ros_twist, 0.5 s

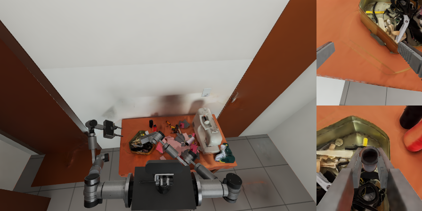R 495 129 113, 58 26 -77, 42 -91 0, 16. L 509 364 152, 17 -66 -73, -97 -25 0, 79. Camera -113 31 1274, 65 -2 -76, -1 -100 1

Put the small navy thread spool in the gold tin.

right_twist: {linear: {x: 0.026, y: 0.012, z: -0.051}, angular: {x: 0.00, y: 0.00, z: 0.00}}
right_gripper: {position: 0.000}
left_twist: {linear: {x: 0.000, y: 0.000, z: 0.000}, angular: {x: 0.00, y: 0.00, z: 0.00}}
left_gripper: {position: 0.080}
